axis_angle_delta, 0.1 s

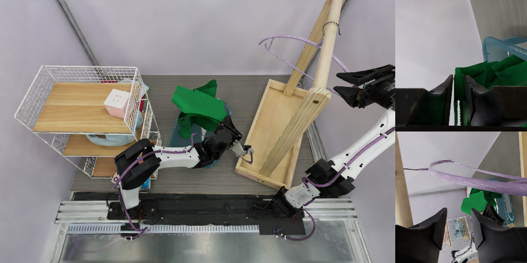R 278 -406 466, 90 30 -32, -25 -24 -94, 43. L 331 -100 185, 82 -51 -27, -10 33 -94, 19. Camera -173 15 955, 50 1 -86, -1 -100 -2

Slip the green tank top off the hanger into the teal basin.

right rotation: -0.40 -0.26 0.88 0.1; gripper: 4.3
left position: -3.2 -2.4 -0.1; rotation: -0.11 0.79 -0.60 16.6; gripper: 0.0
